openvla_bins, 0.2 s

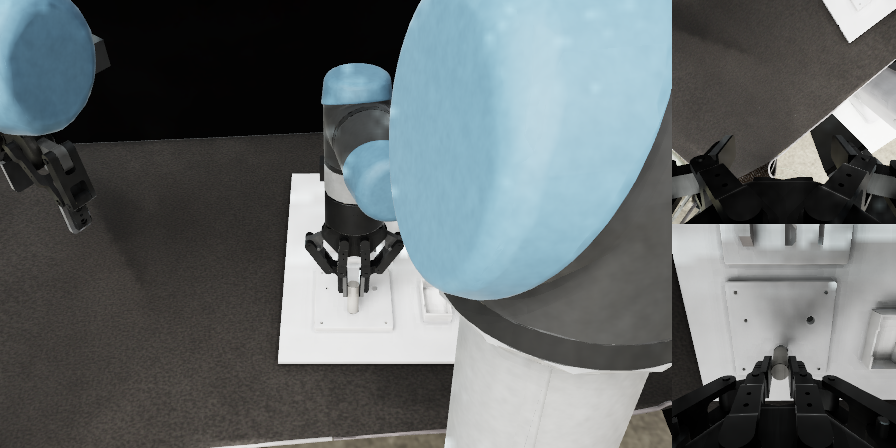R 24 80 828, 0 80 59, 100 0 0, 15. L -278 -22 587, -2 69 72, 80 45 -41, 85. Camera 717, 0 -70 -72

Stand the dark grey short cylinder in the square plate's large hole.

128 128 129 128 128 128 1 128 128 128 128 128 128 255
